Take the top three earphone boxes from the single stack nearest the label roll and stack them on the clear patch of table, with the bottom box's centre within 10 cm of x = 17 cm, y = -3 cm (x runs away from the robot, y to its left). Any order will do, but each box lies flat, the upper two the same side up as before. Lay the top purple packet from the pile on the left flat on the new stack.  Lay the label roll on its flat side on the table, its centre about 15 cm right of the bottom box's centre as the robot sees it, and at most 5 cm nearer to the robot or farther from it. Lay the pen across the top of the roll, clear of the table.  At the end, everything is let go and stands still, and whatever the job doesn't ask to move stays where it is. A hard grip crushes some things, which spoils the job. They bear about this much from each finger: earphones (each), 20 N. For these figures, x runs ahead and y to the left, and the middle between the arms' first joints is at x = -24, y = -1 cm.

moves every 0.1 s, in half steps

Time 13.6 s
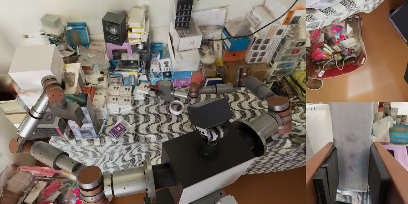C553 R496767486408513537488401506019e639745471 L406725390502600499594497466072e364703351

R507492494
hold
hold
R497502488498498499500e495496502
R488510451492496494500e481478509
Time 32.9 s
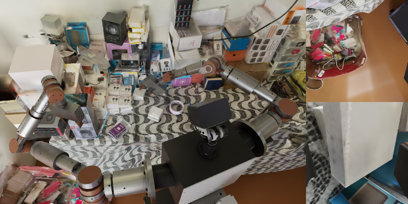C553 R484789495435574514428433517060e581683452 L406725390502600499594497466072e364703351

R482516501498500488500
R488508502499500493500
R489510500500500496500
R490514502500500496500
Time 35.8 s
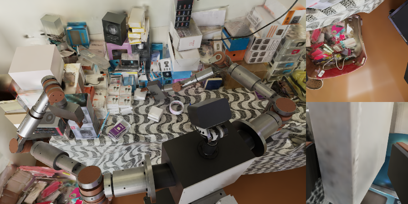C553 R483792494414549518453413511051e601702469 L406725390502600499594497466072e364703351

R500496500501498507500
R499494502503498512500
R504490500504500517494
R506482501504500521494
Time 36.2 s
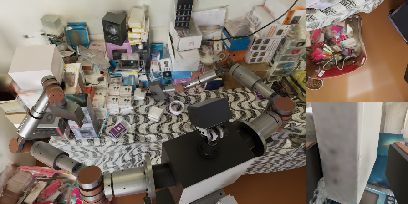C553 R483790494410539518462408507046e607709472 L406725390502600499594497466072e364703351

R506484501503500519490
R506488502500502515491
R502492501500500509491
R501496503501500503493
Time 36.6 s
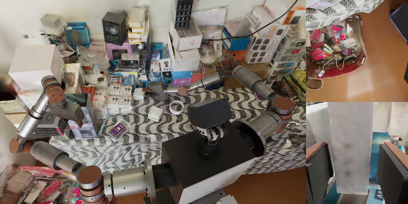C553 R484788494407531519470405506034e613717474 L406725390502600499594497466072e364703351

R499496502501500503489
R499498502501500503490
R502496501
R500492500
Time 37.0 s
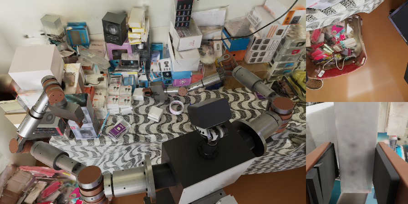C553 R484787494406530519471405507025e614717474 L406725390502600499594497466072e364703351

R509476495
R518460488
R538444473
R555438458
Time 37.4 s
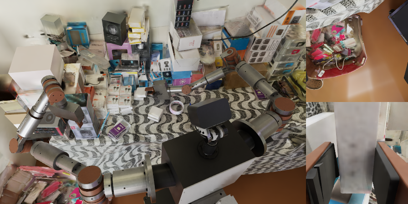C553 R490779488406530519471405507025e616707476 L406725390502600499594497466072e364703351

R534460478
R505486498
R500496500
R498496499
R497496501
R498496499
hold
R500496496e500500500
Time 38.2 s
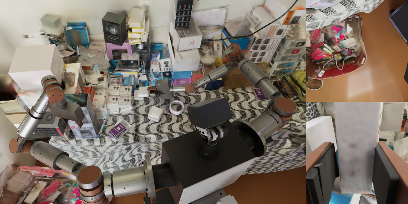C553 R493776487406530519471405506025e619702477 L406725390502600499594497466072e364703351

R498488480498504504500e500502500
R498482460497508507500e498506499
R500480444497510507500e496508498
R511486435497514503500e496510498
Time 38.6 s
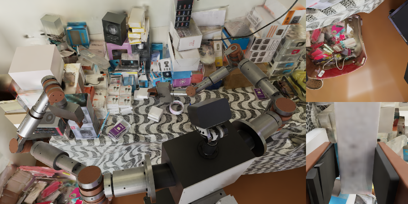C553 R494772478407526526476403509025e619703477 L406725390502600499594497466072e364703351

R524492430495516496500e496512498
R534502426497514488500e496512498
R544510428499514482500e494512498
R552516431500510480500e494512498
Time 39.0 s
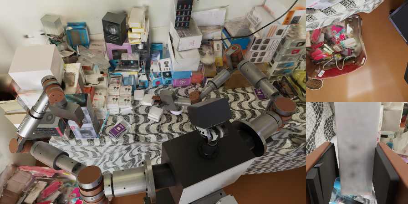C553 R503773463414535536467407513025e618705477 L406725390502600499594497466072e364703351

R551518437501504478500e498510499
R544514454500502480500e498506499
R527508473498500488500e500504500
R507502488e498502499
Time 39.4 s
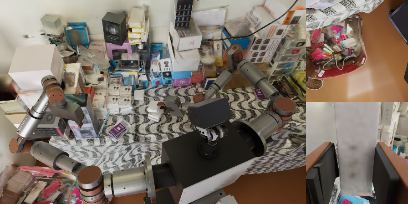C553 R510775455419545537457411514025e618706476 L406725390502600499594497466072e364703351

hold
hold
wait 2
R500512500
R500524500502502501500
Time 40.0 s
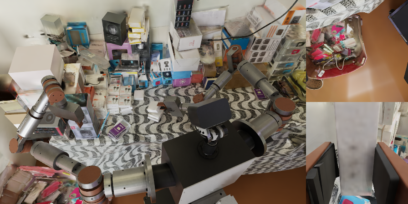C553 R510777455419545537457411513025e618707476 L406725390502600499594497466072e364703351

R503520499
R501514498
R503514497500500500508
R508516497500500500508
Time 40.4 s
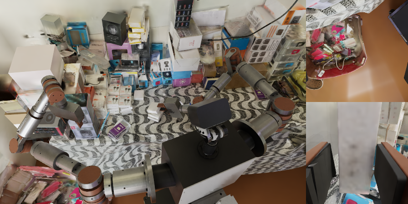C553 R511780455419545538457411513031e617711476 L406725390502600499594497466072e364703351

R511518496
R509518495
R516512494
R524504491
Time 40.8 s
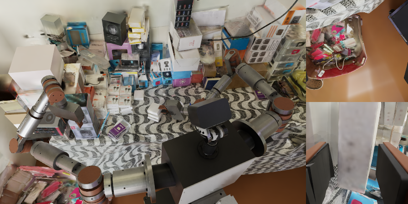C553 R513783453419545538457411513032e618713476 L406725390502600499594497466072e364703351

R521500492e502490501
R524486491e503478503
R527472488
R520454489500500500507
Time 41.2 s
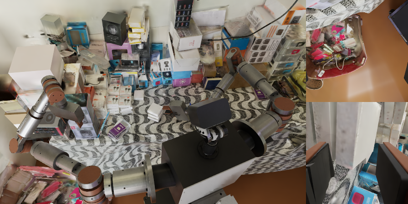C553 R519780450419545538456411514035e620708477 L406725390502600499594497466072e364703351

R515438496500500500507
R533438505497494486500
R553444514493490471500
R558440523494492469500
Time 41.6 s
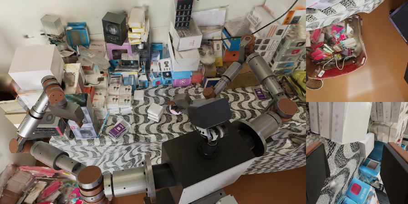C553 R528768451425559531443419515039e628686477 L406725390502600499594497466072e364703351

R556438522495490472500e563338464
R558438523494490469500e562338446
R558436527496492470500
R529458519499496487500
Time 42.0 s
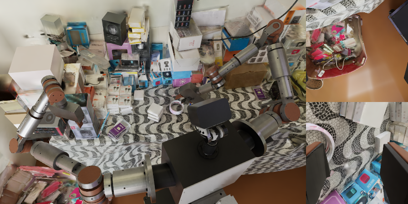C553 R540759453438576522425435513039e640658468 L406725390502600499594497466072e364703351

R504484511
hold
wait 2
R503504503499500497500e498500499
R509516515500502491500e495502502
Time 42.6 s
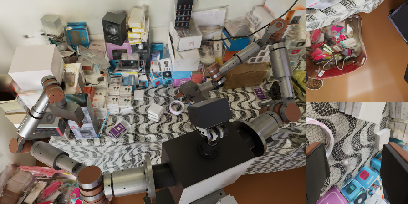C553 R541757455439576522425436513039e642656467 L406725390502600499594497466072e364703351

R515530531499506487500e489508504
R524544541500508480500e484510506
R534556547500508476500e482514507
R539564550497508472500e481518509
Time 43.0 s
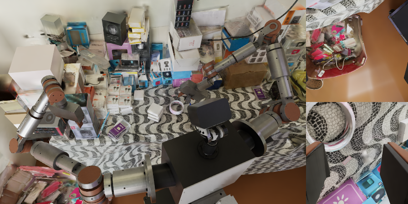C553 R547767465454585525416449518039e639658468 L406725390502600499594497466072e364703351

R545568552494510469500e478520510
R550568550490508467500e476522509
R552566546487506468500e476524509
R549562543487506470500e474526510
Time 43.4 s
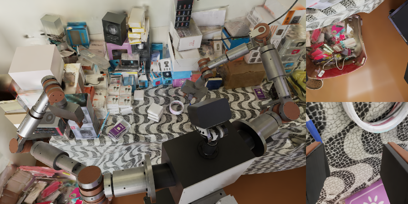C553 R558782476477595520407473525039e634663470 L406725390502600499594497466072e364703351

R546558540486504472500e474526510
R540550533484502476500e474526509
R533544530484500482500e477524508
R525538528484500487500e480524507
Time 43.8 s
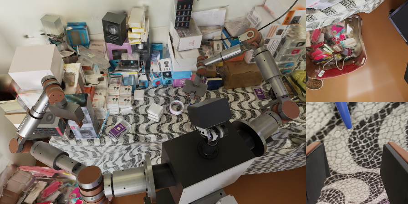C553 R566792483494599508404492527039e629668472 L406725390502600499594497466072e364703351

R518530523488500488500e480522507
R510522522490498493500e482520505
R506518516491498496500e486516503
R505514513493500497500e488512502
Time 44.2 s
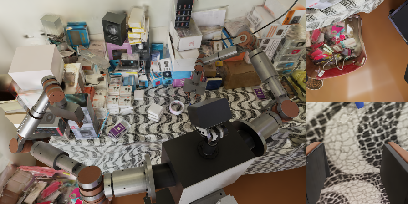C553 R568796487499600501404498526039e625672473 L406725390502600499594497466072e364703351

R501508507e493508501
Re497502501
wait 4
R500500500500502500500e500500500
R502500496500510500500e500498500
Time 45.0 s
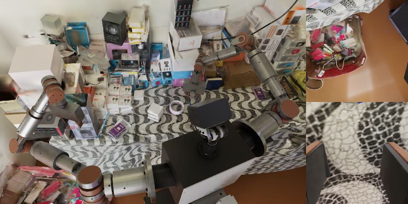C553 R569797488499600500404500528039e624672473 L406725390502600499594497466072e364703351

R506500492500518500500e499494497
R507500490500526500500e498488495
R507500488500534500500e496486494
R511500485500540500500e499484493
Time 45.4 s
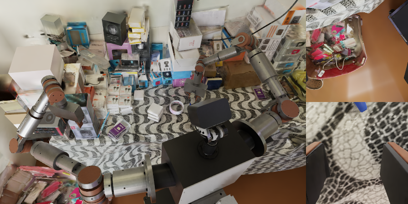C553 R570798485499600499413500549039e624670472 L406725390502600499594497466072e364703351

R513500484500544500500e499482493
R514500482500546500500e497482492
R516500483500546500500e498480490
R517498486500546500500e498480490
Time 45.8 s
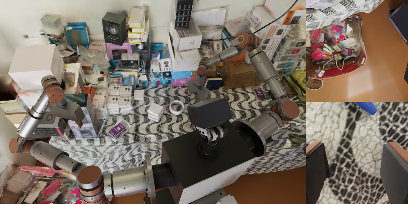C553 R574798482499600499436500577039e623666471 L406725390502600499594497466072e364703351

R517498486500546500500e498482490
R516498487500542500500e497484492
R516498489500536500500e497486492
R512498492500530500500e498488495
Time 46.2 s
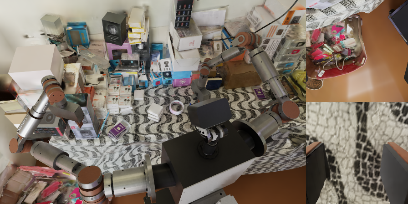C553 R577798479499600499463500593039e623663469 L406725390502600499594497466072e364703351

R509498493500522500500e498492495
R506500496500512500500e499496497
Re498500499
hold
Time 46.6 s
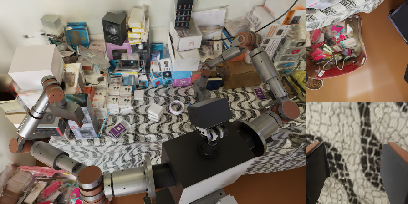C553 R578798478499600499470500595039e623662468 L406725390502600499594497466072e364703351

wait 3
R499500497500498500500
R497500497501494498500
R497500497500492500500
R497500497500490500500
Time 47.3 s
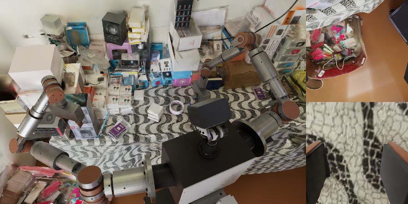C553 R578798478499600500466500594039e622662468 L406725390502600499594497466072e364703351

R495500496500490500500
R497500497
R499500497500494500500
R497500497500492500500
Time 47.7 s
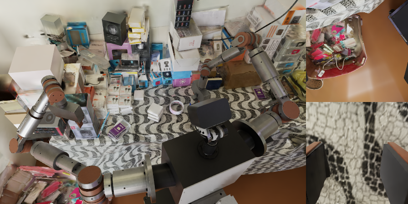C553 R577798477499600500461500592039e622662468 L406725390502600499594497466072e364703351

R497500497500492500500
R498500495500492500500
R498500495500492500500
R497500497500494500500
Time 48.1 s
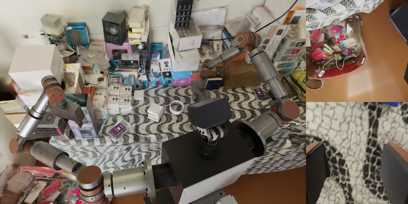C553 R577798477499600500457500590039e622662468 L406725390502600499594497466072e364703351

R497500497500492500500
R497502497500490500500
R497502497500492500500
R497500497500492500500
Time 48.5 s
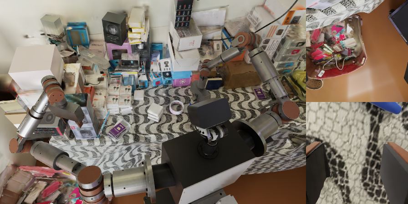C553 R576798476499600500451500587039e622662468 L406725390502600499594497466072e364703351

R497500497500492500500
R499500497500494500500
R500500496500494500500
R498500495500492500500
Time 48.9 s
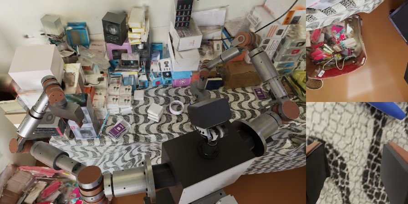C553 R576798475499600500447500585039e622662468 L406725390502600499594497466072e364703351

R495500496500490500500
R497502497500490500500
R497502497500492500500
hold
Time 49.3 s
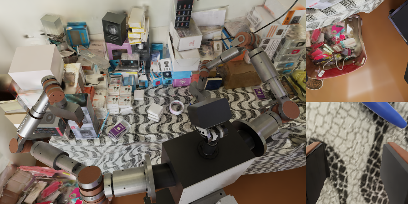C553 R575798475499600500442499581039e621663468 L406725390502600499594497466072e364703351

R499500497500494500495
R498500495500490500495
R496500494498490499500
R497500497500492500500
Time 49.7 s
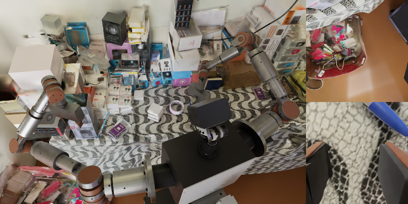C553 R575798474499600499437500578035e621663468 L406725390502600499594497466072e364703351

R497500497500492500500
R499500497500494500500
R497502497500494500500
R497500497500492500500
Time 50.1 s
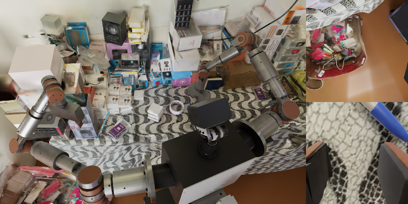C553 R574798473499600499433500574035e621663468 L406725390502600499594497466072e364703351

R497500497500492500500
R497500497500492500500
R497500497500490500500
R497500497500494500500
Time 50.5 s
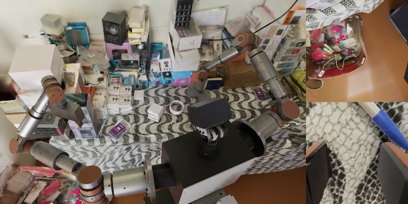C553 R573798473499600499429500570035e621664468 L406725390502600499594497466072e364703351

R497500497500494500500
R497502497500492500500
R497502497500492500500
R498500495500490500500
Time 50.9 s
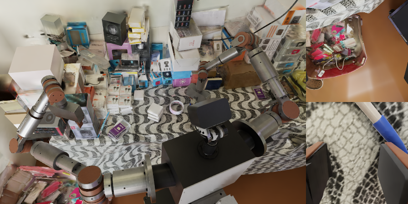C553 R573798472499600499425500566035e621664468 L406725390502600499594497466072e364703351

R498500495500490500500
hold
R497500497500494500500
R495500496500492500500
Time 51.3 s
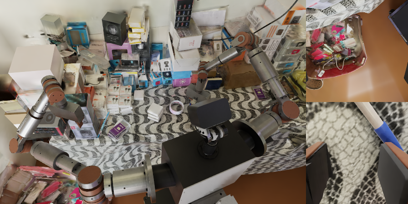C553 R572798471499600499422500562035e620664468 L406725390502600499594497466072e364703351

R497502497500492500500
R499502497500490500500
R497500497500490500500
R497500497
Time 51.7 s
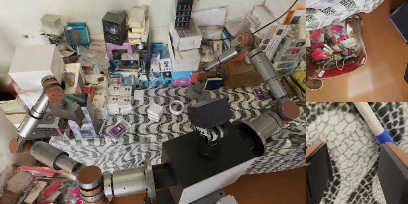C553 R572798471499600499418500557035e620664469 L406725390502600499594497466072e364703351

R497500497500494500495
R498500495500492500495
R498500495500492500500
R497502497500492500500
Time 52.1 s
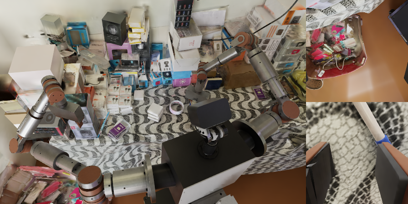C553 R571798470499600499415500553031e620664468 L406725390502600499594497466072e364703351

R497502497500492500500
R497500497500494500500
R497500497500494500500
R497500497500490500500
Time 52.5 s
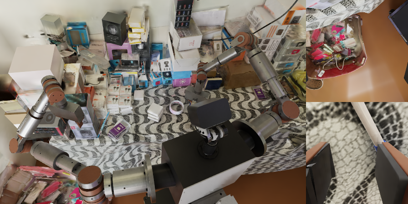C553 R570798469499600499412500548031e620665469 L406725390502600499594497466072e364703351

R498500495500490500500
R498502495500492500500
R497502497500492500500
hold
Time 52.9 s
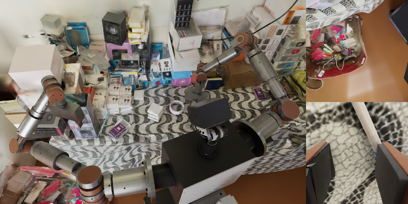C553 R570798468499600499410500543031e619665469 L406725390502600499594497466072e364703351

R499500497500494500500
R497500497500490500500
R498500495500490500500
R498502495500492500500
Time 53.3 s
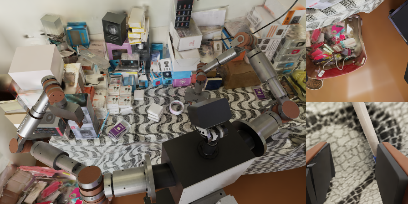C553 R570798468499600499407500537031e619665469 L406725390502600499594497466072e364703351

R497502497500492500500
R497500497500494500500
R497500497500494500500
R497500497500492500500
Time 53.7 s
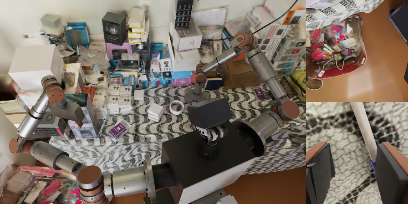C553 R569798467499600499406499533031e619666469 L406725390502600499594497466072e364703351

R497500497500490500500
R497502497500490500500
R498502495500492500500
R498500495
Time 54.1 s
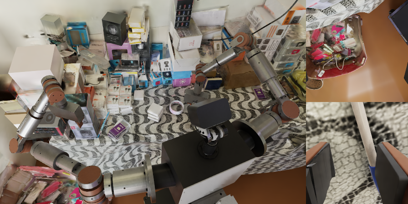C553 R569799466499600499404500527031e618666469 L406725390502600499594497466072e364703351

R497500497500494500500
R497500497500490500500
R497500497500492500500
R497502497500492500500
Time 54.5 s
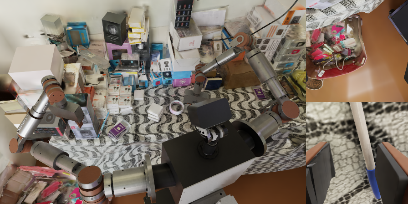C553 R568799466499600499403499522031e618666469 L406725390502600499594497466072e364703351

R498502495500490500500
R499500497500494500500
R499500497500494500500
R497502497500492500500
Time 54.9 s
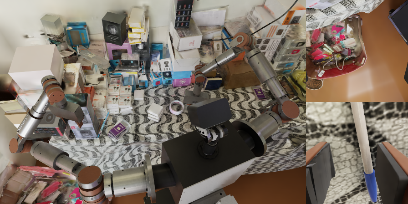C553 R568799465499600499401499516031e618666469 L406725390502600499594497466072e364703351

R495502496500492500500
R497502497500490500500
R497500497500490500500
R497500497
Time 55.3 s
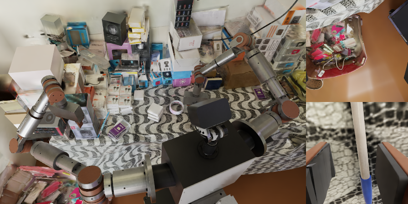C553 R567799464500600499401500510031e617667469 L406725390502600499594497466072e364703351

R497500497500494500500
R498502495500492500500
R498502495500492500500
R497502497501492498500
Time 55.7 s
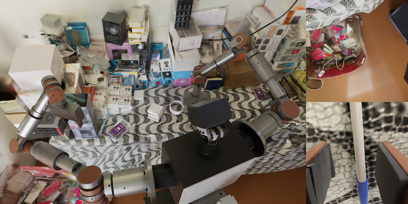C553 R566799463500600499400500505031e617667469 L406725390502600499594497466072e364703351

R497502497500492500500
R499500497500494500500
R499502497500496500500
R497502497500494500500
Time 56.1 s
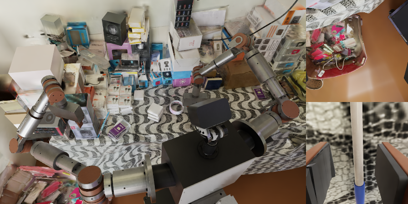C553 R566800463500600500400500500031e616668469 L406725390502600499594497466072e364703351

R499502497
R497504497500494500500
R497504497500494500500
R499504497
